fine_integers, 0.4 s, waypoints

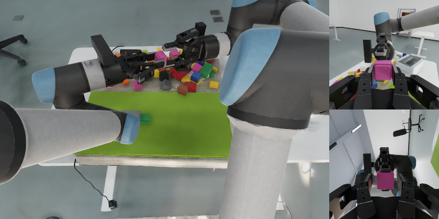R 557 -3 216, -41 90 15, -13 10 -99, 45. L 535 30 222, 46 -87 -16, -88 -47 6, 30. Camera 86 -6 625, 57 2 -82, 0 -100 -3
55670,-265,21611,-14154,-2443,4150,4536,53469,2969,22171,17185,-9683,14079,3001

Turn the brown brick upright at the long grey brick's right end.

56953,-3119,19935,-16134,-1848,3536,3931,51839,6522,21204,18108,-11231,12955,8
